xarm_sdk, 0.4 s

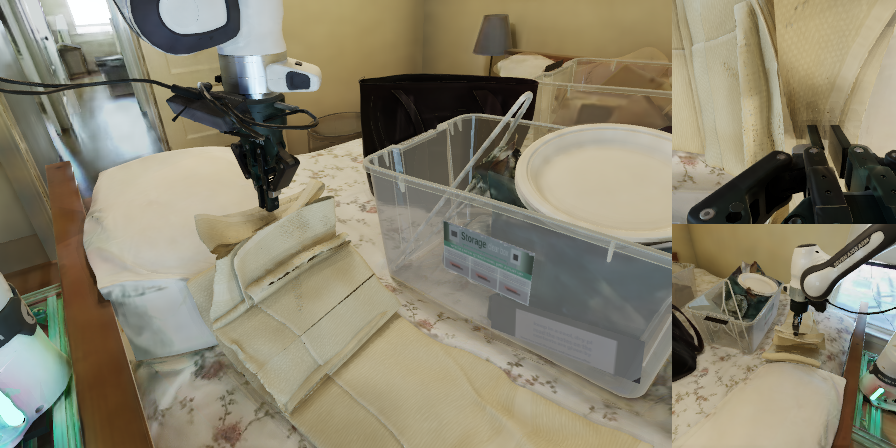R 401 4 242, -2 0 -100, -24 97 1, 12. Camera 185 -547 539, 45 74 -51, 84 -54 -4
arm.set_servo_cartesian([401.2, 3.6, 241.7, 179.4, -1.1, -166.1])
arm.set_gripper_position(118)

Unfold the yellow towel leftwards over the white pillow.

arm.set_servo_cartesian([384.3, 64.7, 275.1, 179.6, -0.2, -166.4])
arm.set_gripper_position(2)
